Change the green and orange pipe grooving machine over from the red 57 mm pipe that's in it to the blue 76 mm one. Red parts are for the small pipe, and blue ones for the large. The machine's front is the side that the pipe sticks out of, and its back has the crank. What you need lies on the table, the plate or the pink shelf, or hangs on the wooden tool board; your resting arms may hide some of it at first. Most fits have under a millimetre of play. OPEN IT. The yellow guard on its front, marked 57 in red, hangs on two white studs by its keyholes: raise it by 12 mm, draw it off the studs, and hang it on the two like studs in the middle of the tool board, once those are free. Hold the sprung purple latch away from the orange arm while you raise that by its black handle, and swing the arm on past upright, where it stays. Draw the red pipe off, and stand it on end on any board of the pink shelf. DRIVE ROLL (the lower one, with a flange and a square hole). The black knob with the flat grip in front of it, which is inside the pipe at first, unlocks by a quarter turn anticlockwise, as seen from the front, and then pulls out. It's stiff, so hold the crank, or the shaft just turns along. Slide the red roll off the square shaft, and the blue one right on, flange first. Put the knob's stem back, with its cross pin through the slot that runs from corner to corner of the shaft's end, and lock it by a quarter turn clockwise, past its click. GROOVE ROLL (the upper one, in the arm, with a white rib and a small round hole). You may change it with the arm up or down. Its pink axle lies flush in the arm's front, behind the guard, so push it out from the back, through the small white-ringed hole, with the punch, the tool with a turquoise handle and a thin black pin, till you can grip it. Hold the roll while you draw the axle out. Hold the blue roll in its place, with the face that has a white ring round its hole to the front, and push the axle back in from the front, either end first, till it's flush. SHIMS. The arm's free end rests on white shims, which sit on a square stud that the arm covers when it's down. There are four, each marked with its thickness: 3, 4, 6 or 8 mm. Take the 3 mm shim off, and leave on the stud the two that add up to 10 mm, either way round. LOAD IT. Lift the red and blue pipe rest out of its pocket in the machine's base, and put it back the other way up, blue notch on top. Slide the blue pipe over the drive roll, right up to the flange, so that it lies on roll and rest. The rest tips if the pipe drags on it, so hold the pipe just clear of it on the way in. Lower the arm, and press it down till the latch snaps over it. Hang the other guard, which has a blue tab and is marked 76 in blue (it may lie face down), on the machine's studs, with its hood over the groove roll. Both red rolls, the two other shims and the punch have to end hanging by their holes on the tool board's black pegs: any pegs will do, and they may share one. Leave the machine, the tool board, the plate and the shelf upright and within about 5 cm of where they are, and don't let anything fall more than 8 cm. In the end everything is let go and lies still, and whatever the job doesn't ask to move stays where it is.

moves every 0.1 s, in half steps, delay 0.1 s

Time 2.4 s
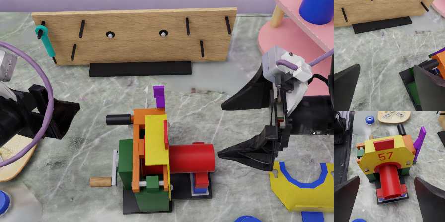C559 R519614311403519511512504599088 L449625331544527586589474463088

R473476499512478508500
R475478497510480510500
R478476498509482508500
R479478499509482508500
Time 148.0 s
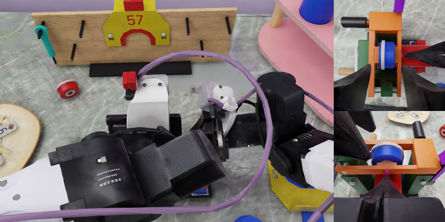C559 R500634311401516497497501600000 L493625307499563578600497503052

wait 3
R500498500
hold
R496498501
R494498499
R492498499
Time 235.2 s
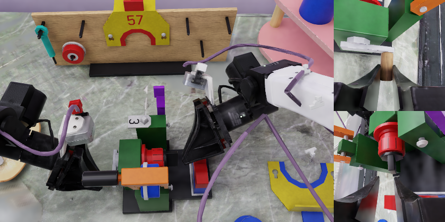C559 R505647313409528469498572569024 L468650299587547487505466406019

R477516503
R477512503
R478510505
R478508505
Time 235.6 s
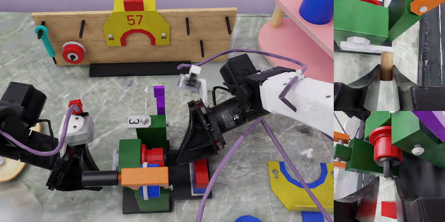C559 R502648313409527469498573569024 L468650299587547487505466406019

R478508502
R477506500503498497500
R478506502
R485506504
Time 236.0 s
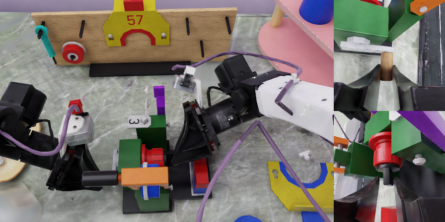C559 R500648312409527468498573568024 L468650299587547487505466406019

R489506506
R493506508
R495508507
R495508507
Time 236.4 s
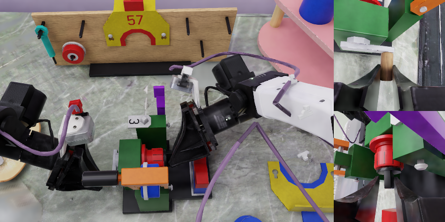C559 R499648312409527468498573568024 L468650299587547487505466406019

R495506507
R494506505
R497504505
R497502505
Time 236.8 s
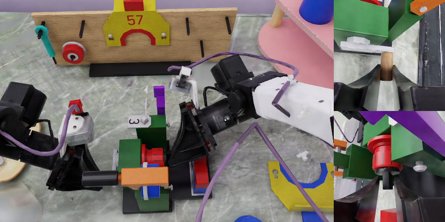C559 R498649312410528468498572569024 L468650299587547487505466406019

R499500506
R499500506
hold
hold
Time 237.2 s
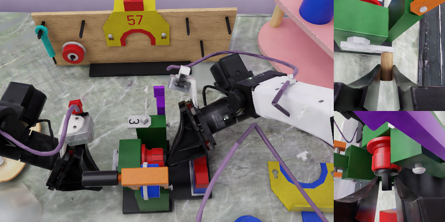C559 R498649313410529469498571570024 L468650299587547487505466406019

R502504499
R502504499
R502504499
R502504499
R502504499
hold
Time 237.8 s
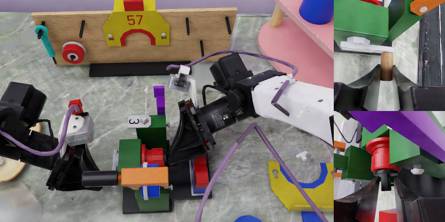C559 R498649313410529469498571570024 L468650299587547487505466406019

hold
hold
hold
R502500499500500500475
R502500499500500500475
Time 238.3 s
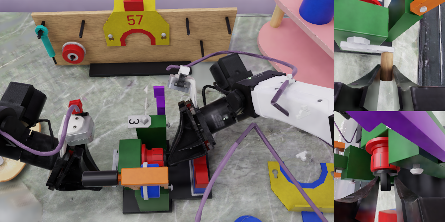C559 R498649313410529469499571570020 L468650299587547487505466406019

R500500497500500500485
R500500500500500500491
R500500500500500500491
R500500500500500500491
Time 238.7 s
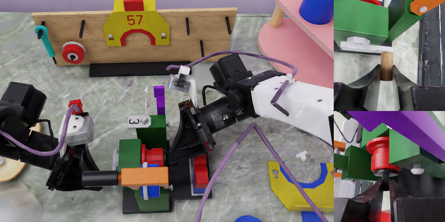C559 R498649313410529468498572570010 L468650299587547487505466406019

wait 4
R498504507518500501491
R497510515534502501491
R497508515551502500491
R497506515567502500491
R498506517574504499491
R497504518576506498491
